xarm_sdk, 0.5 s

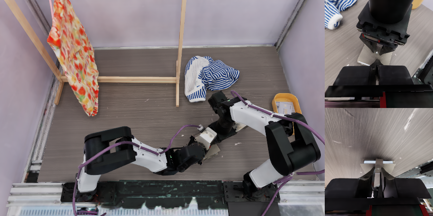R 199 -175 33, -1 1 -100, -90 -44 0, 19. L 172 -145 39, 62 -64 -45, -70 -71 4, 0. Camera -172 0 960, 50 2 -87, 0 -100 -3
right.set_servo_cartesian([199.3, -175.5, 32.9, 179.8, 0.9, -64.2])
right.set_gripper_position(189)
left.set_servo_cartesian([171.8, -145.3, 38.9, 174.7, -63.0, -39.8])
left.set_gripper_position(0)

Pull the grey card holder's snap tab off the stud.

right.set_servo_cartesian([204.9, -183.6, 42.7, 179.6, 13.7, -64.0])
right.set_gripper_position(65)
left.set_servo_cartesian([173.1, -138.4, 30.0, 177.9, -61.6, -42.0])
